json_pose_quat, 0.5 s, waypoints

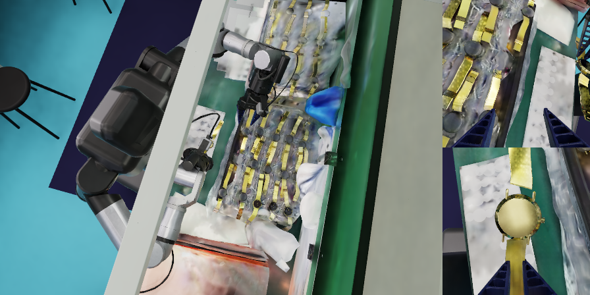R 205 77 207, -11 55 -83, 99 4 -11, 14. L 305 263 282, 7 -70 -71, -85 -41 33, 53. Camera 393 -116 1391, -11 21 -97, 88 48 0
{"right": {"position": [0.205, 0.077, 0.207], "rotation": [0.244, -0.672, -0.680, -0.162], "gripper": 0.014}, "left": {"position": [0.305, 0.263, 0.282], "rotation": [0.317, 0.813, -0.439, 0.215], "gripper": 0.053}}

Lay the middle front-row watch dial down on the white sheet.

{"right": {"position": [0.140, 0.088, 0.071], "rotation": [0.070, -0.626, -0.774, -0.058], "gripper": 0.000}, "left": {"position": [0.313, 0.293, 0.202], "rotation": [0.088, 0.812, -0.564, 0.118]}}
